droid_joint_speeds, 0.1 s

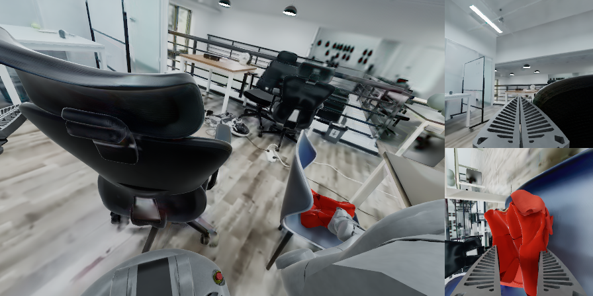R joints -51 1 89 -86 67 -34 -27, 187 -830 534, 49 -68 -55, -33 44 -84, 82. L joints 79 18 -24 -108 -29 6 -41, 474 304 911, 87 -43 23, -44 -90 -1, 0. Base. Head -22 35. Camera -115 4 1174, 76 -38 -53, -32 -93 19

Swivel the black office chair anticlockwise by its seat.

[-0.05, 0.20, 0.05, -0.28, 0.08, -0.08, -0.06, 0.30, 0.08, -0.04, 0.01, -0.11, 0.01, 0.00, 0.04, 1.00, 0.000, 0.000, 0.01, 0.00, 0.00]
